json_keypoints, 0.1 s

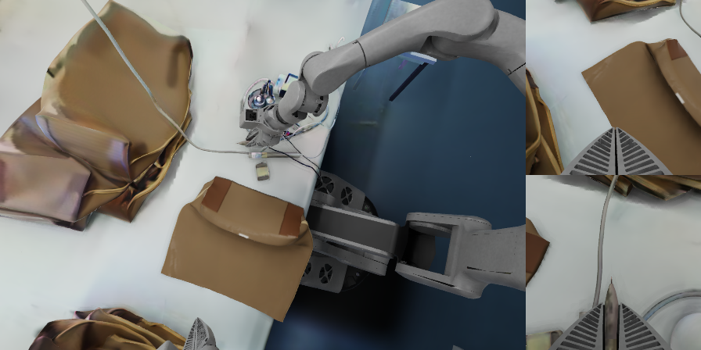R 661 -156 47, 40 13 -91, 31 -95 0, 16. L 599 356 244, 27 -26 -93, -51 -85 9, 0. Camera 523 123 942, 7 -20 -98, -95 -31 0
{"right": {"points": [612.5, -172.0, 155.9, 655.0, -139.0, 47.2, 666.0, -172.8, 47.0]}, "left": {"points": [565.8, 387.3, 355.4, 593.6, 347.6, 245.1, 603.8, 364.7, 243.4]}}

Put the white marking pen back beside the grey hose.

{"right": {"points": [611.7, -172.7, 134.3, 654.7, -142.2, 25.4, 664.4, -171.9, 25.3]}, "left": {"points": [565.8, 387.3, 355.5, 593.5, 347.6, 245.3, 603.8, 364.6, 243.5]}}
